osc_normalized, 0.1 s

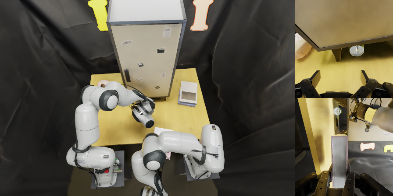R 35 -65 110, 96 -28 -2, 3 0 100, 31. L 467 80 128, 74 24 -63, 2 -94 -33, 89. Camera -134 17 1418, 46 -2 -89, -7 -100 -2

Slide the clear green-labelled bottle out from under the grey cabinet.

[0.003, 0.001, -0.002, 0.000, 0.000, 0.000, 1.00, 0.019, -0.013, -0.043, -0.021, -0.037, -0.013, -0.66]
